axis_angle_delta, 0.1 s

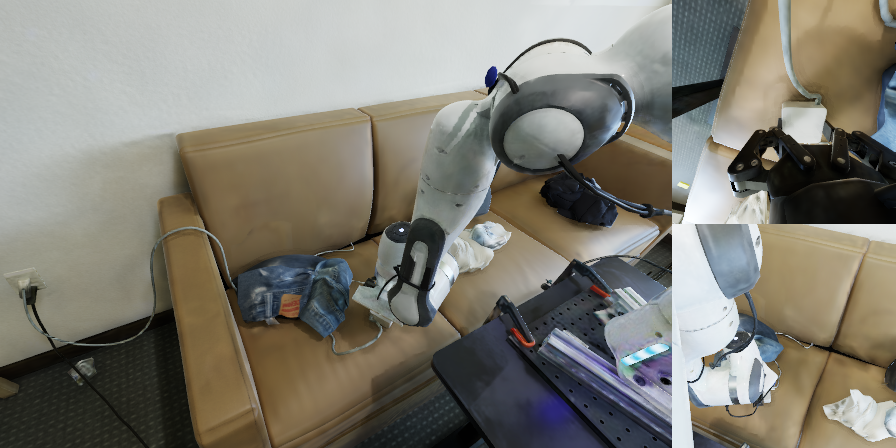R 408 206 47, 4 -8 -100, 87 49 -1, 69. Camera 43 607 835, 64 -38 -67, -46 -89 6

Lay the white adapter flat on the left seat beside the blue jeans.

position: 0.0 0.0 0.0; rotation: 0.11 -0.37 0.92 0.2; gripper: 2.9
